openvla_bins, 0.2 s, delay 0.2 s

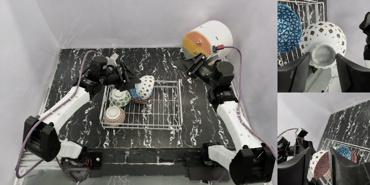R 175 -127 805, -62 -67 42, 47 11 88, 36. L -15 -46 855, 83 -15 54, 45 -40 -80, 50. Camera 960, -2 -52 -85

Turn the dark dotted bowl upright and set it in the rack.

106 134 125 128 121 116 108 116 122 137 118 142 107 108
